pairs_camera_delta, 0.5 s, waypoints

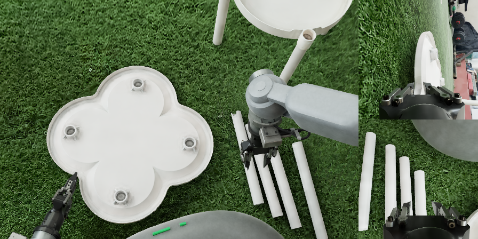R 208 127 1173, 5 60 79, -99 16 -6, 44. L -293 163 1214, 24 -71 66, 15 -65 -75, 18. Camera 1248, 0 -31 -95

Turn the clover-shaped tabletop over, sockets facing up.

R: position x=+0 y=+7 z=+14 rotation rx=-0.3 ry=+0.0 rz=-0.7 grip=-1 | L: position x=-3 y=+5 z=+14 rotation rx=-1.2 ry=+0.8 rz=-0.6 grip=-18
